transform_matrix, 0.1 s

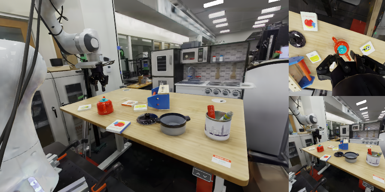R 457 247 164, -1 3 -100, -23 97 3, 52. Camera -24 -431 331, 79 55 -28, 55 -83 -8
matrix: -0.973 -0.230 -0.013 0.457 -0.230 0.973 0.032 0.247 0.005 0.034 -0.999 0.164; gripper: 0.052

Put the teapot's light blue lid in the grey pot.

matrix: -0.977 -0.214 -0.001 0.472 -0.214 0.977 0.000 0.251 0.001 0.000 -1.000 0.154
